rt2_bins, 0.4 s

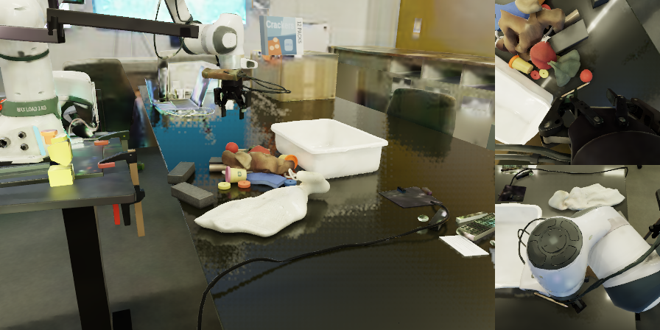R 593 254 139, 0 0 -100, -68 73 0, 72. Camera 195 -1127 463, 30 90 -33, 95 -31 0

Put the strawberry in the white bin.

0 128 122 72 127 124 165 62
